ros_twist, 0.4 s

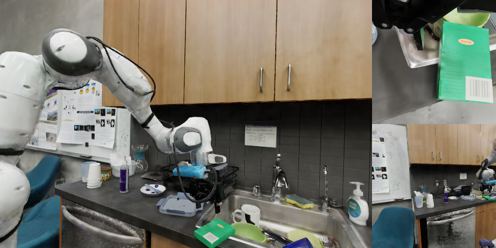R 465 -351 80, -5 -17 -98, -38 -91 17, 88. Camera -170 -539 400, 91 41 -1, 41 -91 2

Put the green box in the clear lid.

twist: {linear: {x: -0.008, y: -0.019, z: -0.052}, angular: {x: 0.01, y: 0.02, z: -0.06}}
gripper: {position: 0.088}
